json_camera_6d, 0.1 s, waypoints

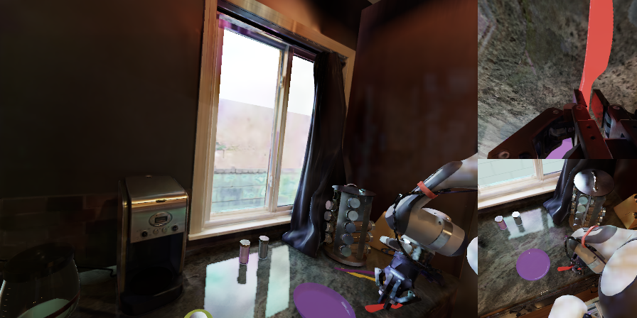R 482 478 628, -52 86 -3, 28 13 -95, 16. Camera 528, 8 -99 -10
{"arm": {"position": [0.482, 0.478, 0.628], "rotation": [0.811, 0.499, 0.306, 0.276, 0.134, -0.952], "gripper": 0.016}}

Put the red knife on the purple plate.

{"arm": {"position": [0.489, 0.457, 0.618], "rotation": [0.814, 0.490, 0.313, 0.295, 0.117, -0.948], "gripper": 0.000}}
